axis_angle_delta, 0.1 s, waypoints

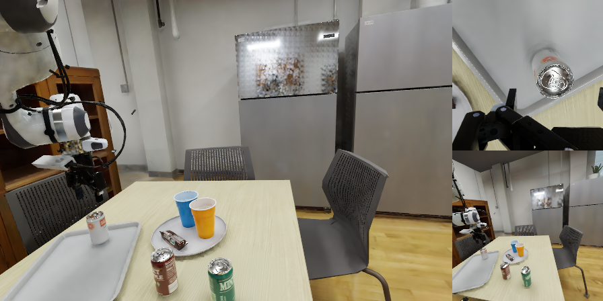R 555 347 171, 2 0 -100, 9 100 1, 86. Camera -16 -327 485, 93 30 -24, 28 -96 -8

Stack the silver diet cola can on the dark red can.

position: 0.7 1.0 -0.6; rotation: -0.71 0.68 -0.18 1.0; gripper: 8.7
